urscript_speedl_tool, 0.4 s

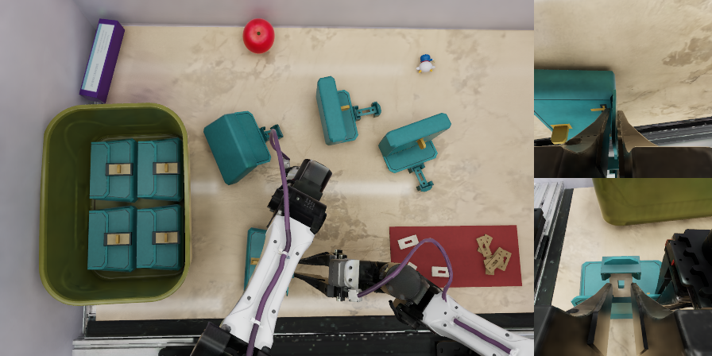R 87 749 -93, -99 12 7, 7 2 100, 22. L 82 807 -37, 8 99 -9, 99 -9 -6, 3. Camera 870, 4 99 12, 100 -4 0

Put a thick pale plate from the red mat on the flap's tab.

speedl(in_tool([0.013, 0.000, 0.019, -0.02, 0.06, -0.11]), a=5) # right
rq_move(255) # right
speedl(in_tool([-0.006, -0.001, -0.002, 0.00, 0.00, 0.00]), a=5) # left
rq_move(255) # left
